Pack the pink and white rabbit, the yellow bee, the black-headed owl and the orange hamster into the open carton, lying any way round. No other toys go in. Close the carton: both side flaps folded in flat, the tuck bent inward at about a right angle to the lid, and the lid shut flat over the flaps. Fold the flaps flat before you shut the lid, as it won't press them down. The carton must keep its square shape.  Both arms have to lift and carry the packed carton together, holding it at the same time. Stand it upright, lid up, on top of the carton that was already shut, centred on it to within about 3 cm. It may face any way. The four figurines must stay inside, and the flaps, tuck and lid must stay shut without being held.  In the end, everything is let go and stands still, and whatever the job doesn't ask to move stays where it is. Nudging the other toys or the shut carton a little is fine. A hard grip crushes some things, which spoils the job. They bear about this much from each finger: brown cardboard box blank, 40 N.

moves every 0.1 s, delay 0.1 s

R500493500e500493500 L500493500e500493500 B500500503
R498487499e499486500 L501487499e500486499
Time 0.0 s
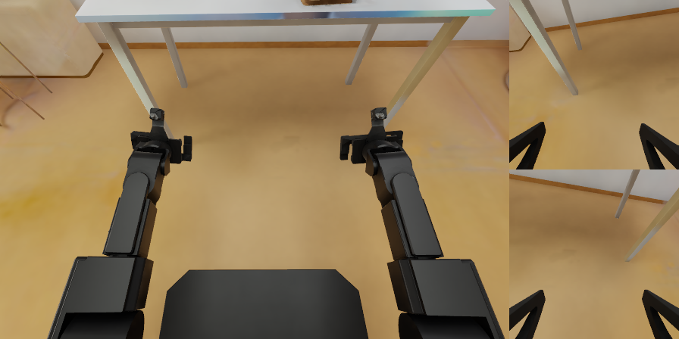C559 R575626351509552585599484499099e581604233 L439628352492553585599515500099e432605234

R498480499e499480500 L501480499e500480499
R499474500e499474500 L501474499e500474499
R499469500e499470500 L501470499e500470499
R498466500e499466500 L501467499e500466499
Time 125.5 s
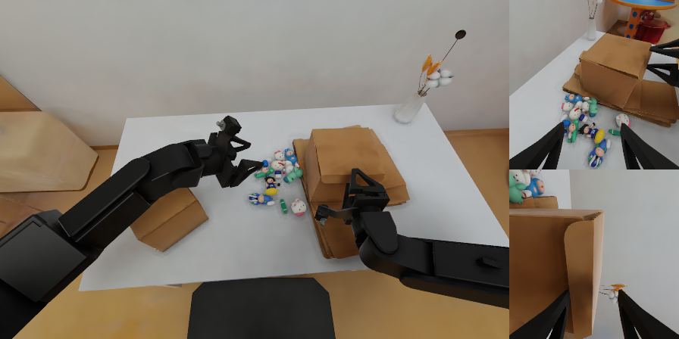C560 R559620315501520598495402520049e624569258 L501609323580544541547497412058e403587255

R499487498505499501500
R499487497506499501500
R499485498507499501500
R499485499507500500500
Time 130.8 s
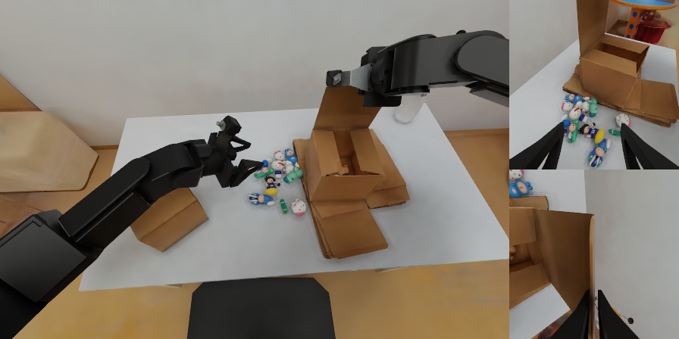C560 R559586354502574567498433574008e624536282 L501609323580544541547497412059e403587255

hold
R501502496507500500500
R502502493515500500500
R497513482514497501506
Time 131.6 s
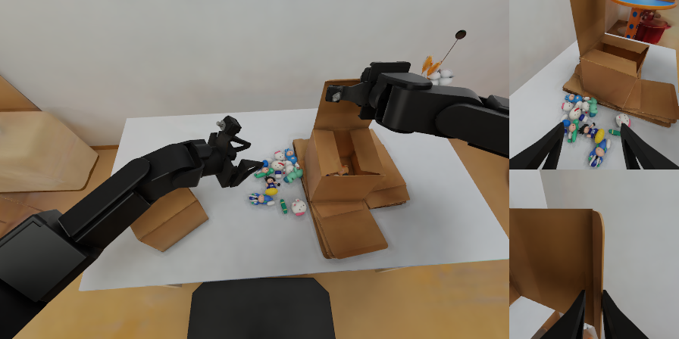C560 R560585355502543590499410543019e626544276 L501609323580544541547497412059e403587255

R500514490514499500500
R501514493514499500500
R503515496514500499500
R502516496513500499500
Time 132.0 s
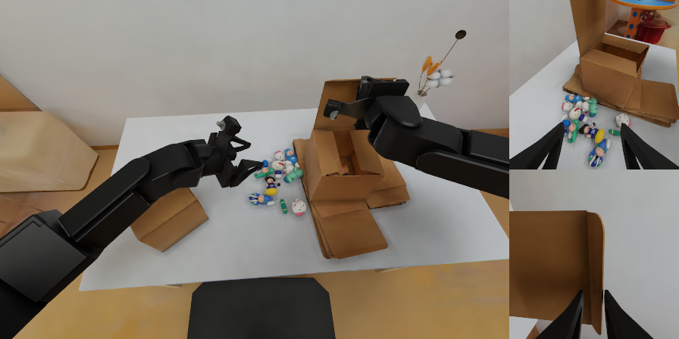C560 R560584354500517599499401517021e626552273 L501609323580544541547497412059e403587255

R500516496513500499500
R501517497510500499500
R502518498507500499500
R502517497
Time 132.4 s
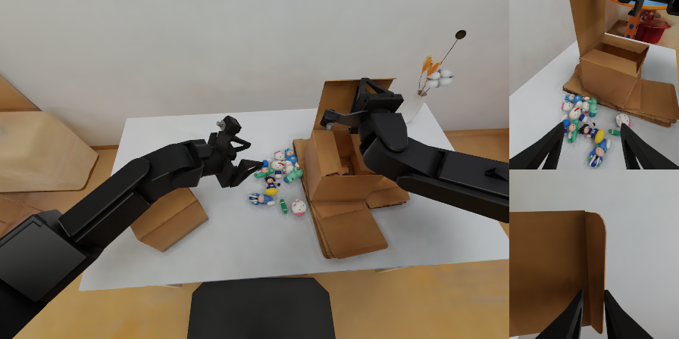C560 R560585354500495600499400495021e623558271 L501609323580544541547497412059e403587255

R502518496
R501510492493501499514
R499502489490500499514
R496495490494498502508
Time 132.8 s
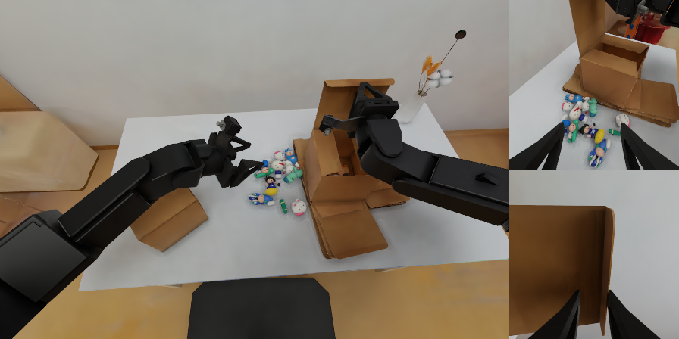C560 R560589354501498600496400498031e622560271 L501609323580544541547497412059e403587255

R499492494
R500496498
R500496499
R500496499
R500496499
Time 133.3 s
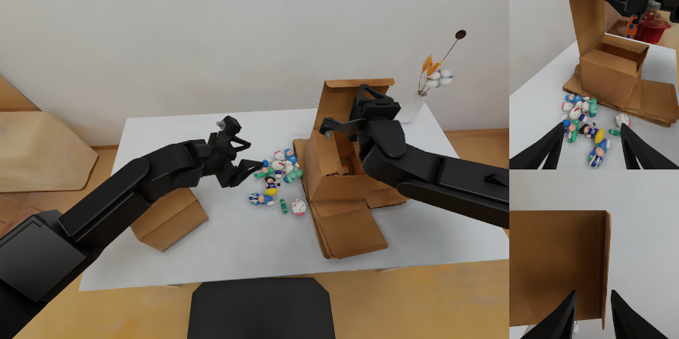C560 R560589352500502600498400502034e624559270 L501609323580544541547497412059e403587255

R500496499
R500498499
hold
hold
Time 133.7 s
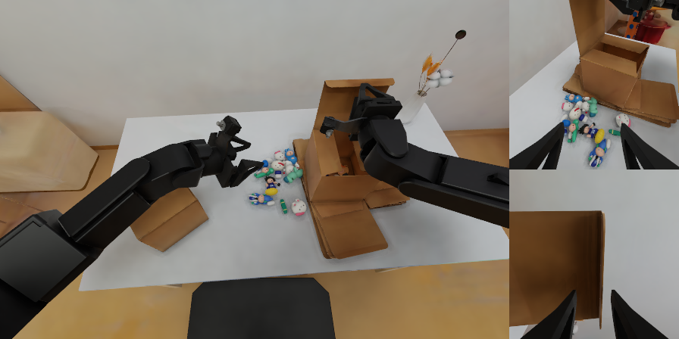C560 R560588352499502600498400502034e624558270 L501609323580544541547497412059e403587255

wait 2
R500500500493501500515
R500500499486501500515
R498491499486499500523
R498490499485499500516
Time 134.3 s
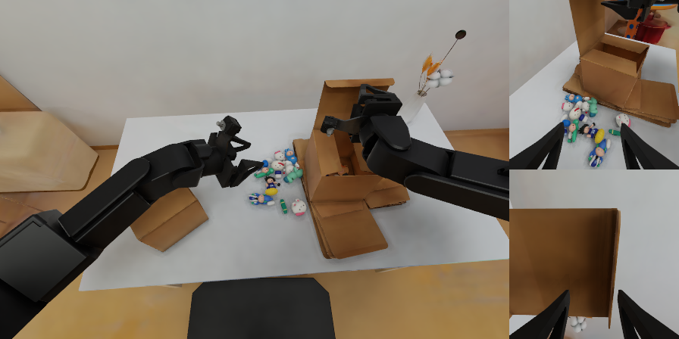C560 R560591351500517598498402517052e625555271 L501609323580544541547497412059e403587255

R498491499482500500522
R498490500480500500514
R498485503480500501520
R500484505478501500514
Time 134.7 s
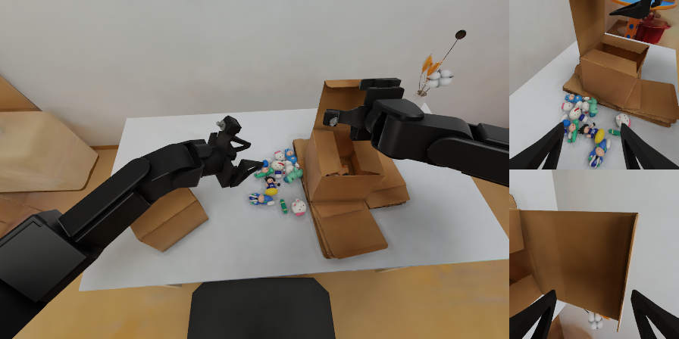C560 R559592349500549587497413549079e627546274 L501609323580544541547497412059e403587255

R501486507478501500518
R501487511478501500511
R503492515477503499506
R502493519478503499500
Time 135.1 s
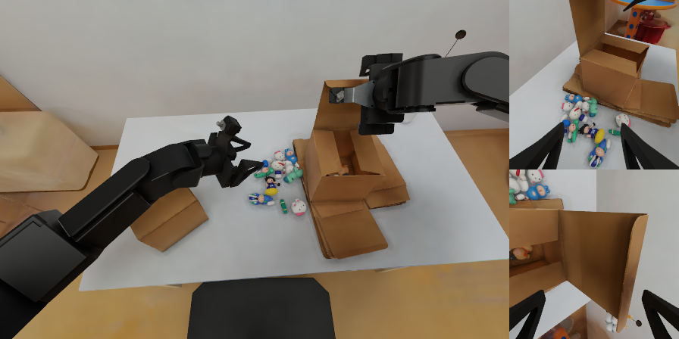C560 R559590347500579561497439579098e626537279 L501609323580544541547497412059e403587255

R503497519478503499500
R506502517478504499500
R506513510479504498500
R506522504480504498500
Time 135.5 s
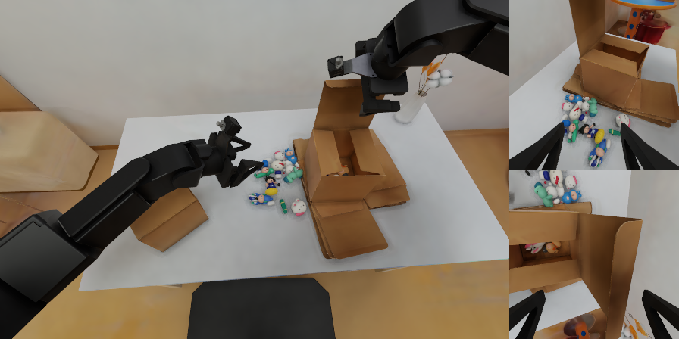C560 R559589350499595532498468595099e620530288 L501609323580544541547497412059e403587255

R504518495486503499500e488491512
R505510492493503498500e496489505
R503499486497500498500
R501499481498499499500
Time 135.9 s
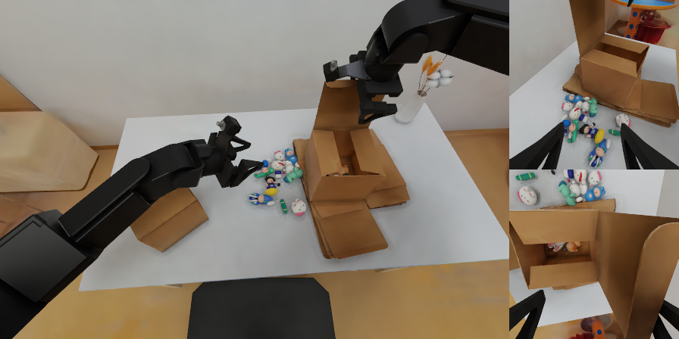C560 R559594347501599515500485599099e616527293 L501609323580544541547497412059e403587255

R500501477
R499503475e510494491
R499509470501499501500e513496488
R500510468504498500500
